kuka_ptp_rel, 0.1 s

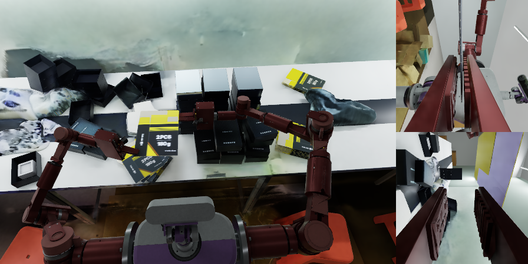R joints 6 69 -20 -68 26 -45 -20, 588 8 321, 4 100 -1, 0 1 100, 21. L joints 36 52 -55 -90 -144 81 -26, 386 200 355, -34 -94 0, -1 1 100, 4. Camera -121 -29 1202, 57 -4 -82, -7 -100 0

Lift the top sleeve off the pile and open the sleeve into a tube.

R: PTP_REL {A1 0.28, A2 0.76, A3 0.26, A4 0.07, A5 0.12, A6 0.53, A7 0.36}
R: GRIP(20.2)
L: GRIP(2.4)
